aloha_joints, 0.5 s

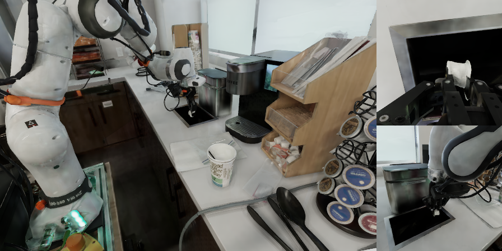R joints 19 26 8 -109 -10 140 43, 582 288 36, 9 1 -100, 18 98 2, 19. Camera 196 -546 480, 34 80 -49, 90 -43 -8
[0.328, 0.459, 0.147, -1.911, -0.166, 2.448, 0.752, 0.21]

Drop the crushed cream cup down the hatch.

[0.349, 0.497, 0.132, -1.855, -0.206, 2.429, 0.805, 0.00]
